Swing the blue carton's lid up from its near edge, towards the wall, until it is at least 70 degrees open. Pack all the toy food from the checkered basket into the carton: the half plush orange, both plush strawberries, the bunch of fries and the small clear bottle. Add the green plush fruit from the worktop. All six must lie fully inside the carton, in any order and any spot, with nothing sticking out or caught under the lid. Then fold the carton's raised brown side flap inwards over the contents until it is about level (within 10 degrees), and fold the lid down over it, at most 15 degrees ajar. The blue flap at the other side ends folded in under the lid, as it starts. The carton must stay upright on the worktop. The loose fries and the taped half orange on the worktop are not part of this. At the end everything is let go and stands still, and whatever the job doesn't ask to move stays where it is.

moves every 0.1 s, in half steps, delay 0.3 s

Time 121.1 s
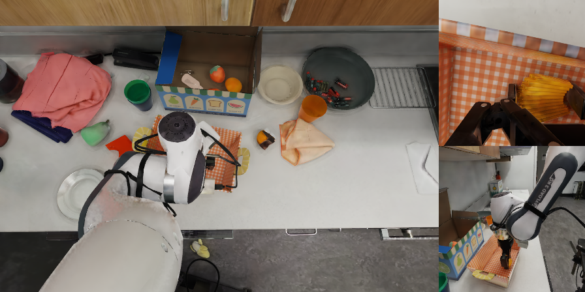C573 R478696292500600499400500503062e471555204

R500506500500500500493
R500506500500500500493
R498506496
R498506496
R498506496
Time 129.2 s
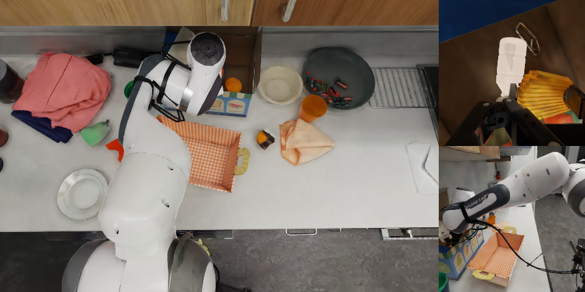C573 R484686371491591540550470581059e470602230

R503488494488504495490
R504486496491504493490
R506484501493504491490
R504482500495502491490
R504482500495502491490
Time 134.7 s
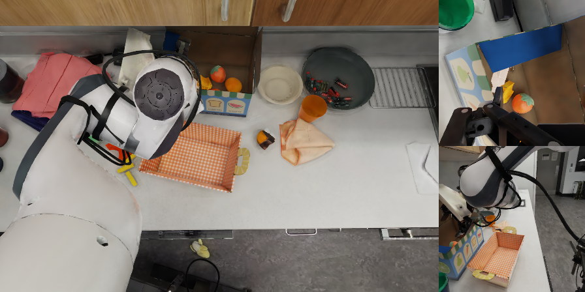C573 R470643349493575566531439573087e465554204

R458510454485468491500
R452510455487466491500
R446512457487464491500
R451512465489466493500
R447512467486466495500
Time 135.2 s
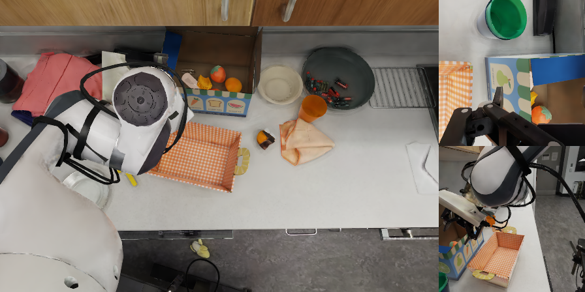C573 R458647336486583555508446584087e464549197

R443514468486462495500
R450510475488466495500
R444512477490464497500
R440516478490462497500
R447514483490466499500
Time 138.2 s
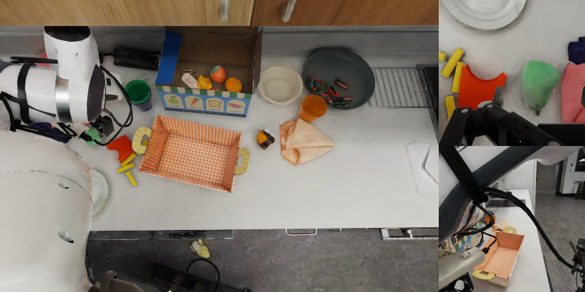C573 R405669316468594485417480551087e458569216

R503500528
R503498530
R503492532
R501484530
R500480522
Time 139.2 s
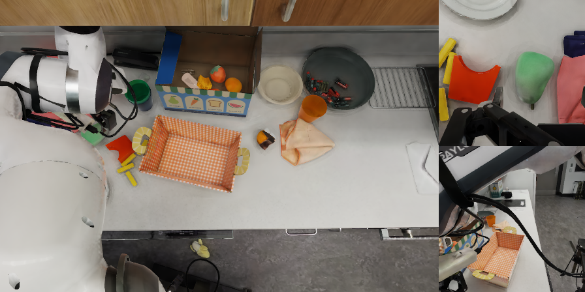C573 R405670320465592484417477550087e459575220

R503502494
R503502494
R503502494
R503502494
R503502494
R502500496
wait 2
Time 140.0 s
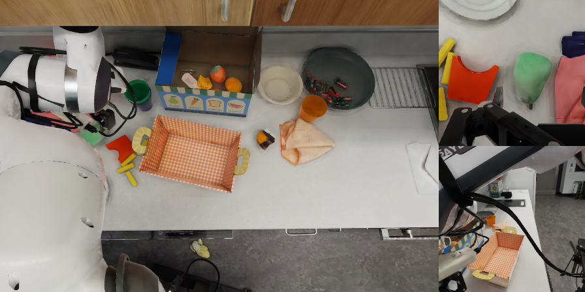C573 R404670320465592484416477550087e459575220

R502496500
hold
hold
hold
hold
hold
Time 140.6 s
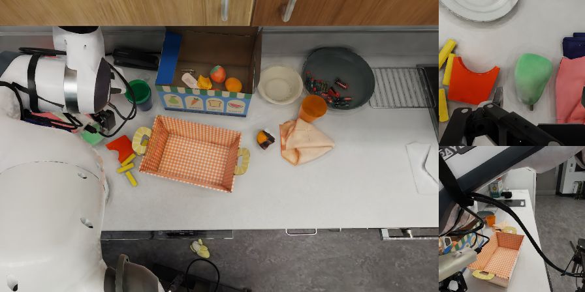C573 R404670320466592484416478550087e459574220

hold
hold
hold
hold
R492530499498506500494
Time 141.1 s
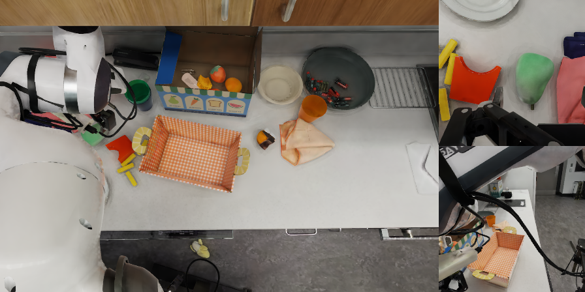C573 R405670320466593484416478550087e459574219

R486560499496510500494
R486556499496510500495
R476570498496508502500
R470572499498506502500
R470568499498506504500
R472564499498506504500
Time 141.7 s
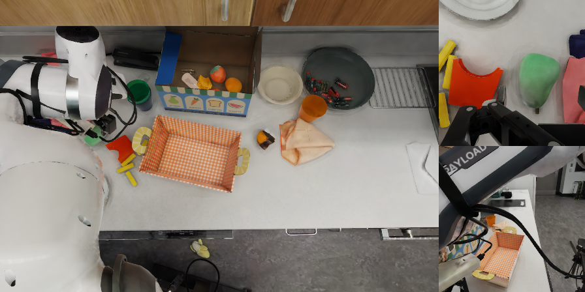C573 R404675319467593485417479552081e458575220

R474556499498506504500
R478546502498504504500
R480536504498504504500
R482530504498504504500
R483528506498504504500
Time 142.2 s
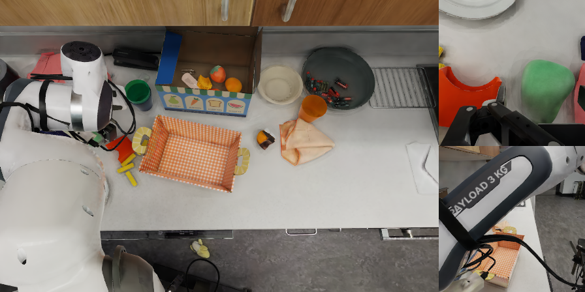C573 R400687317467593485418479553081e456578222

R483526506498504504500
R485526505498504504500
R485528505498504504500
R485532505498504504500
R486530503498504504500
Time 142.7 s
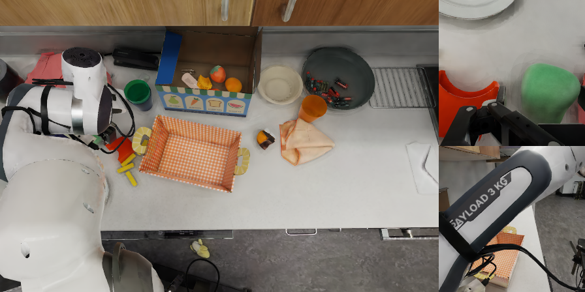C573 R399689316467593485417479552082e456580222

R487526505498504504500
R487518505498504504500
R489512507498504504500
R491504507498504504460
R493502509498504504460
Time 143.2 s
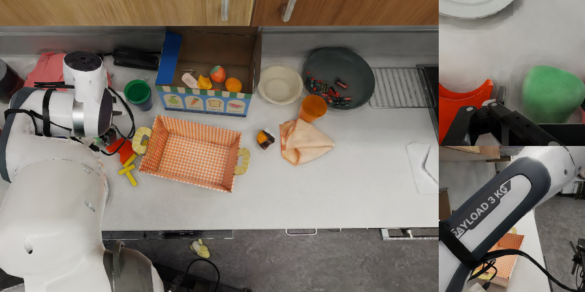C573 R398691316467593485418479553082e455581223

R493500509498504504460
R495504506496504504460
R498510500496504502460
R498510500496504502460
R498510500496504502460
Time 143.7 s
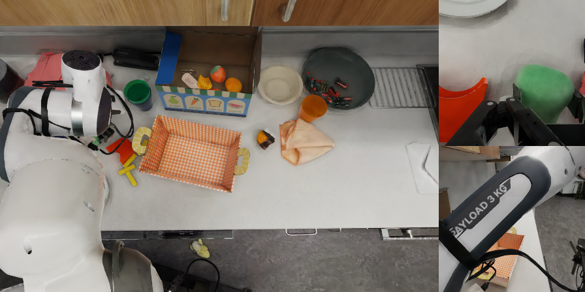C573 R398691317466593486418478553053e455581223

R498510500496504502490
R498510500
R498508500
R498508500
R498508500
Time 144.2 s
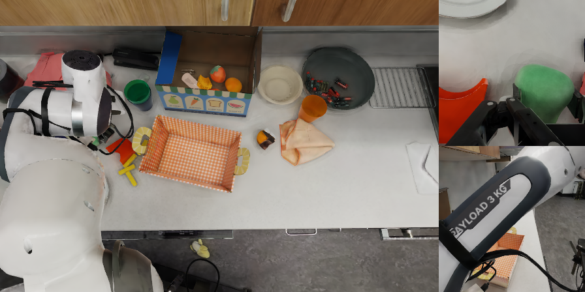C573 R398691317466593486418479554053e455581223

R504492502
R510476505
R525450510500506502490
R539426516502510500490
R553412517506524501490
R559404512508536499490
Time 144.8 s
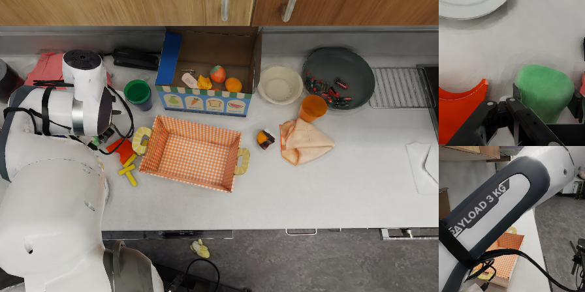C573 R398690317466593485419479555053e455581223

R562406502512544497490
R563414494514548497490
R563418488514550497490
R566422486514552497490
R569422489516552500490
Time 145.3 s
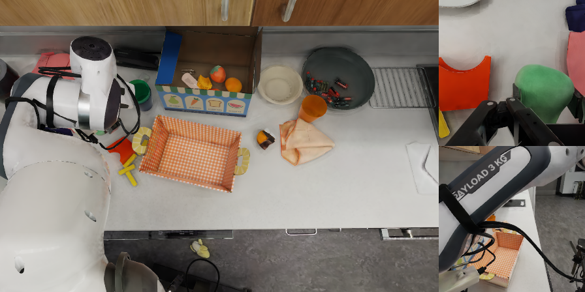C573 R407680324465593496431477568053e458574219

R571422491516552502490
R573422493516550504490
R575420495516550504490
R576420499518550506490
R576418503518550506490
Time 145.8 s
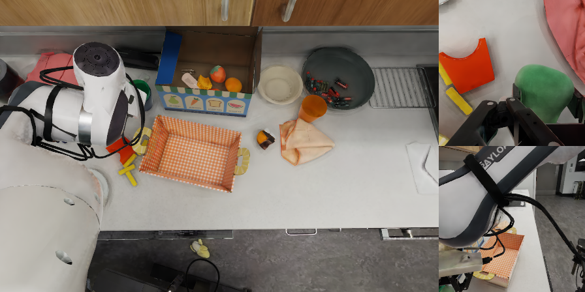C573 R419669327467593515457471585053e460561211

R578418505519550508490
R578418507519550510490
R579418512519550512490
R581418514519548514490
R580422520519546514490
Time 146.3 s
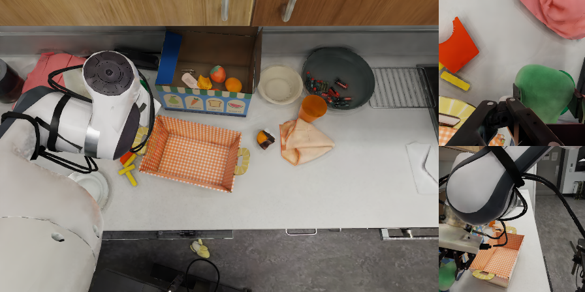C573 R433658332472589535487461591053e462554204

R578426522519544516490
R559442514515532511490
R556448520515532513490
R560452528515532513490
R552456527513528513490
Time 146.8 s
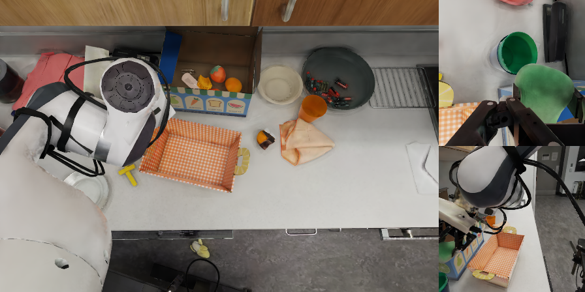C573 R448648339478583552519452586053e464551200

R556462540515528515490
R559464554514530517490
R555468560515528515490
R555480572514528519490
R555490580516528522490
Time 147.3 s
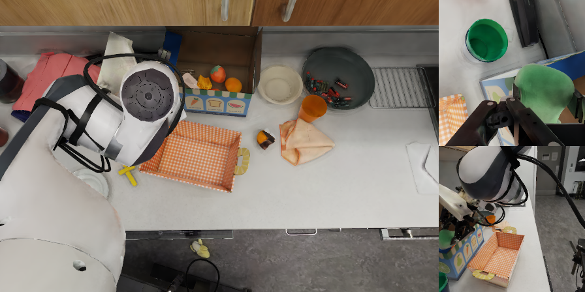C573 R458643344482577561539449577053e466551200

R551494577514526521490
R554502582514526523490
R554508586514526525490
R550508583514526523490
R548518583512524525490
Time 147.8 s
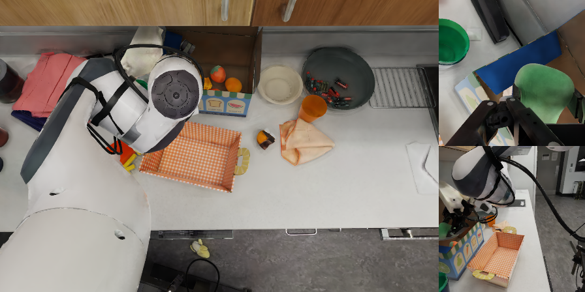C573 R469643354484572567558451566053e469557206

R546528583510522525490
R544534583509522527490
R532518565508516521490
R522528558502510518490
R515538552498504518490
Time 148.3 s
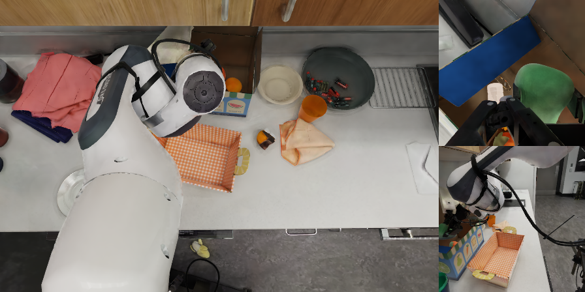C573 R479652366484568572575461553053e474569216

R511550549494502520490e519578536
R514534542497500512490
R509542533489494509490
R499548526481490508490
R496546522479488506490
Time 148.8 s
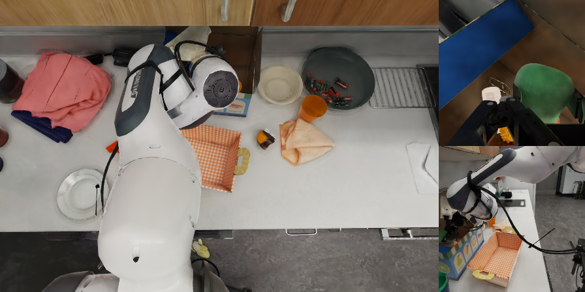C573 R482663372480568571581471550053e476580222

R492540517480490504490
R489534513484490500490
R485526511486492501490
R487516509488492499490
R489512507490494499490
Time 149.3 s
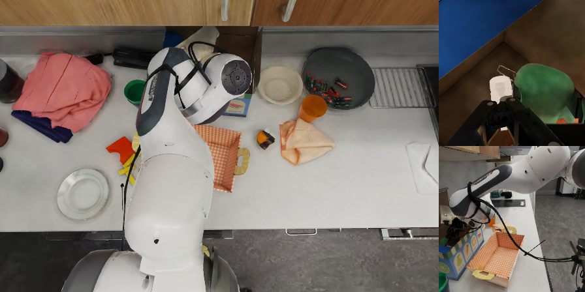C573 R482676373471576558580486558053e478591227

R493508505492494497490
R497504506494496497490
R497500506494496497490
R498498504494496497490
R498500502494496495490
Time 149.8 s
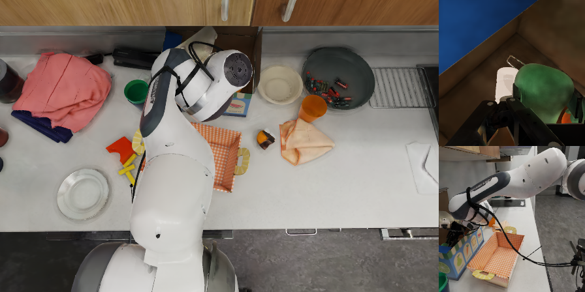C573 R479681372467579552578492562053e478597228

R500498504496496496490
R500496504496496496490
R500496504
R502496504
R502496504
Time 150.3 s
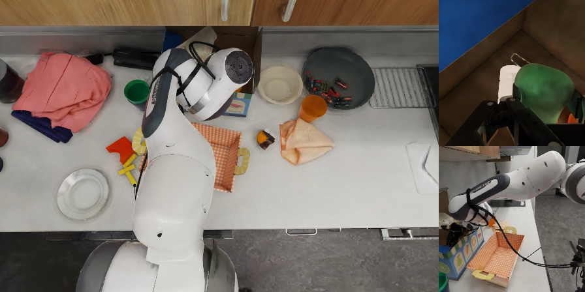C573 R478682372466580549577495563053e478599229

R502494504
R502496504
R502496504
R502496504
R502496502
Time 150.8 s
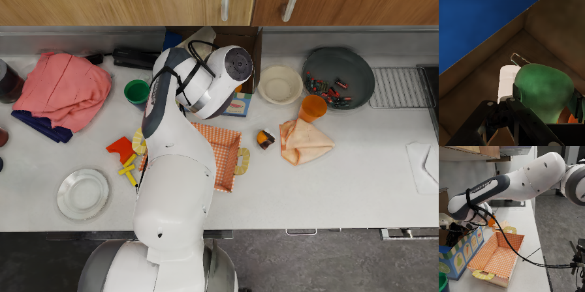C573 R478682372466581548577495564053e478600229

R502496502
R502496500
hold
hold
hold
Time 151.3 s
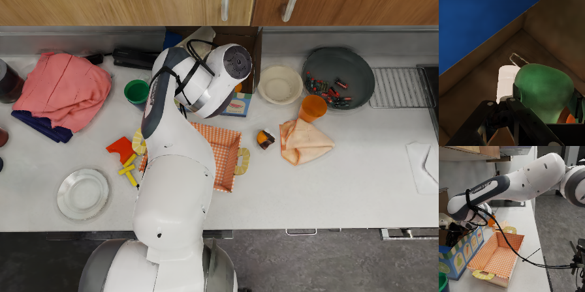C573 R479682373467581548576494564053e478601229

R500498500502500500514
R500498500502500500511
R500498500502500500511
hold
hold
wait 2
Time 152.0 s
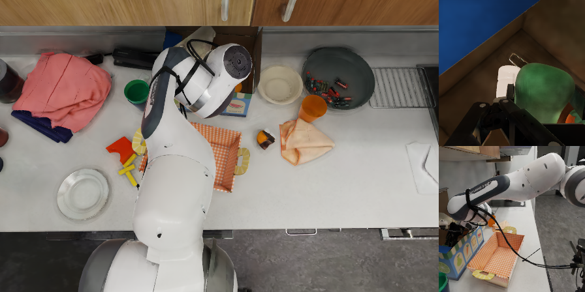C573 R479682373467581548576494564063e478601229

hold
hold
R498500498
R496500496
R496500496
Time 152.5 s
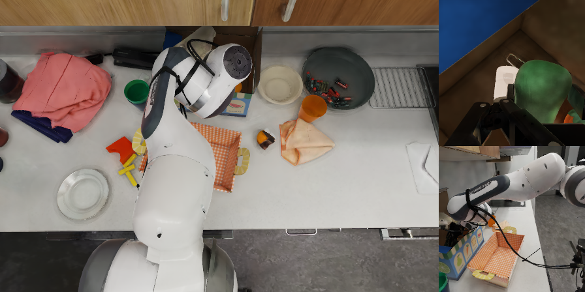C573 R479682373467581548577493564063e478601229

R498498496
R505482488
R514466481
R529446489508508501500
R542432498516516504500
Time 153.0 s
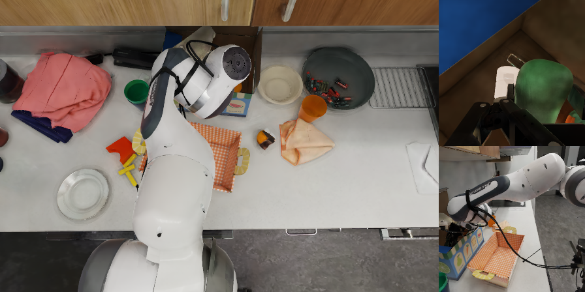C573 R479682373467581549577493564063e478600229

R554424507526524504500
R559424512530530503500
R568420501532530499500
R573414491533530495500
R581402468528522485500
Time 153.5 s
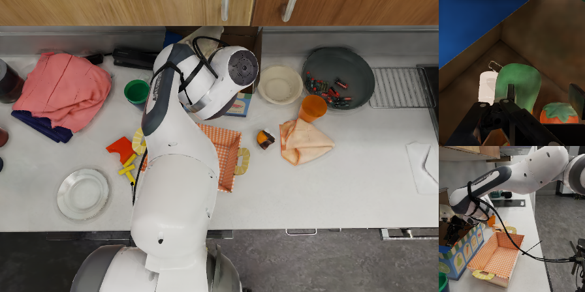C573 R486672375472575560582486556063e479592227

R587394450522514478500
R593390433513504469500
R594390423506498462500
R594402417496492457460
R593414415490488455460
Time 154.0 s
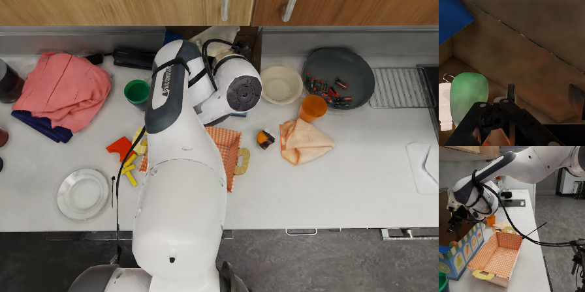C573 R501655374490562578587468537063e482580221

R592440420486486454460
R588460426482484458460
R566480444483486468473
R565502450483484468481
R567516454481480466500
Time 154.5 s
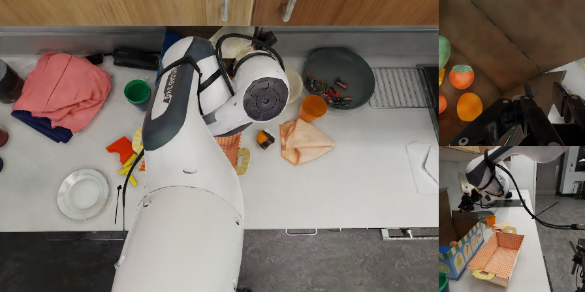C573 R519638361503563578573445542024e484565212

R554518465485484472500
R548536464483480472500
R542548462481476470500
R529554467483474472500
R521552472484478476500
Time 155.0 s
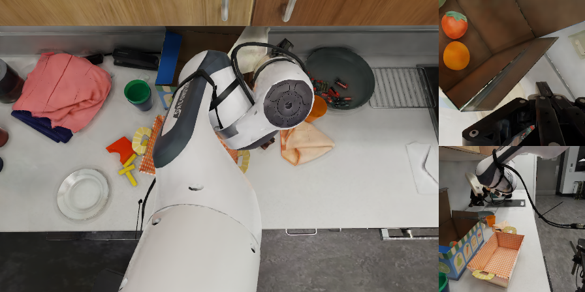C573 R531639353510569572555436553001e484561208

R503534486489484485500
R488518499495488491500
R467506509498490496500
R453500512498490498500
R445496513496492498500
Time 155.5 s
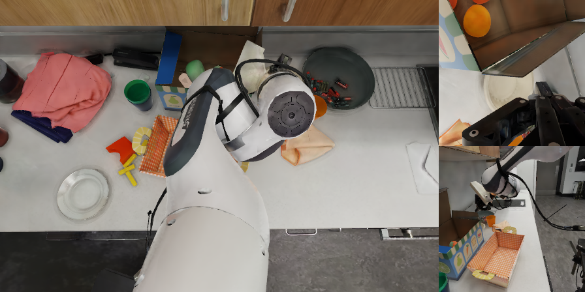C573 R533648347511573567538435566001e485561207

R441492510492492499500
R439498508490492499500
R441504504488494501500
R450518501486496503500
R458530500484498502500
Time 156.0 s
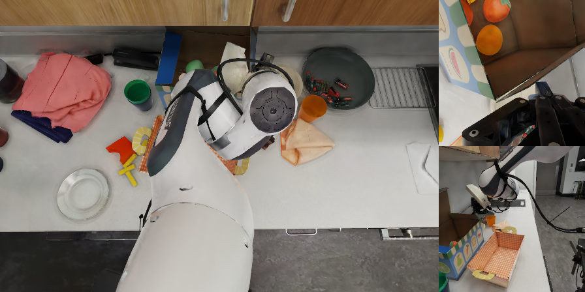C573 R523649349507574566531435569001e483560208

R474534499486500503500
R486534501488502501500
R500526504492502501500
R509520507494504501500
R513512509494504499500
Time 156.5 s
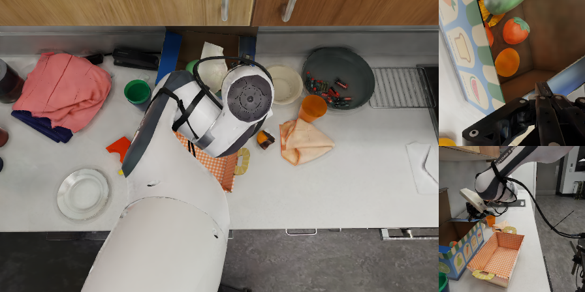C573 R511653349503579562528440575001e479560209

R513508511496504500500
R509494511498504498500
R505480511501504494500
R487450507511508491540
R473418505521512488540
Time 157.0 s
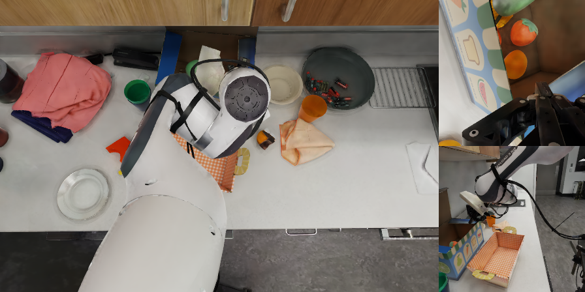C573 R510655348502580560527442577001e478560209

R464412499525516490540
R461422486525518492540
R476448482514514497540
R494470481508510499540
R507484487504506500533
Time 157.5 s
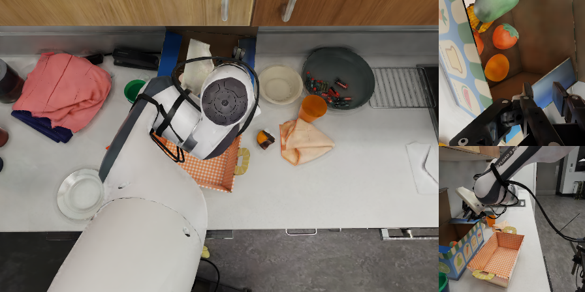C573 R506647350510573567526433569036e474558208

R515488491502506500520
R513488495502506500507
R510488497
R504488498
R498492498
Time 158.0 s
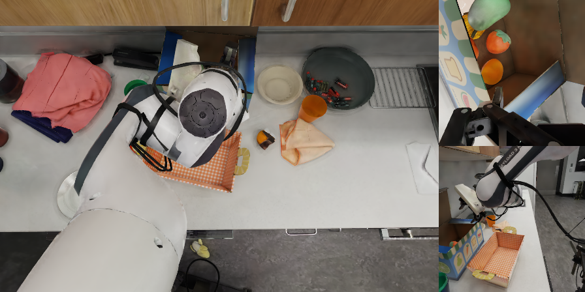C573 R504643348513570570528430565088e470556205

R496496498
hold
hold
hold
hold
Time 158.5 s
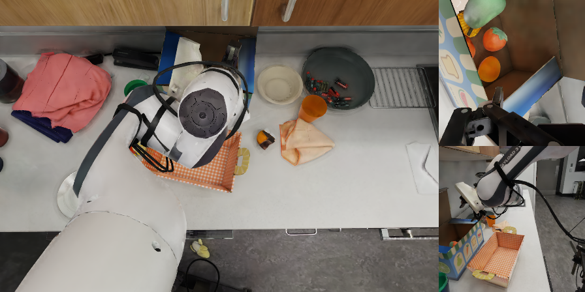C573 R504642348514570570529429564088e470555205

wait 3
R499490512502496496500e506504503
R494462540514486483500e513510511
R483426573527476466500e522520520
R464390601541464454500e533532529
R451374612549460452500e543542536
R450380604550462459500e544548540
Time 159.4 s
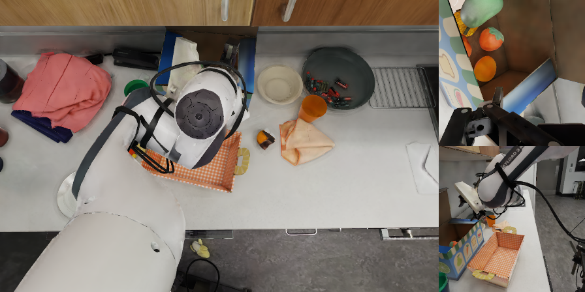C573 R504638350516566573523426563088e470555205

R466412583541472470500e540548540
R492454558526484480500e529540535
R508484541513494491500
R513496531507498495500
R513498527
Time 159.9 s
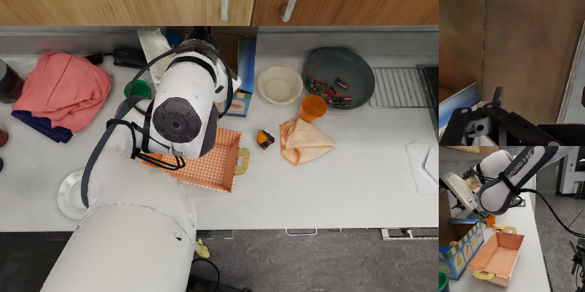C573 R492616363511540591489410541088e474557207

R514500523
R514502523
R512502521
R510502517
R507500511
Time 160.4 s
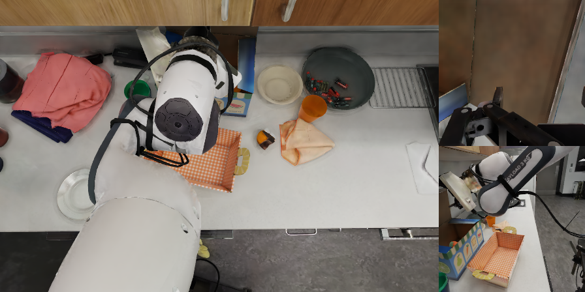C573 R492615365510537592486409538088e476559208

R502498504
R498496500
R496496496
R496498496
R499500494
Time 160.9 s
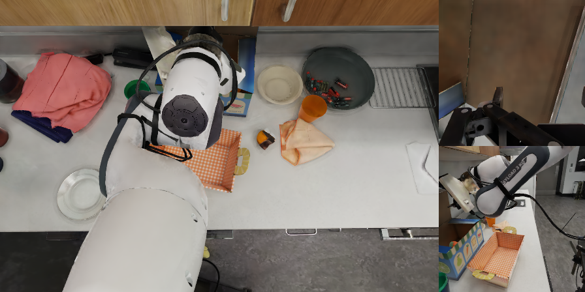C573 R494616368510536593485408537088e477562211

R501500494
R501500510
R503500526
R505506557
R508514583
R507516577
R503526571498500502500
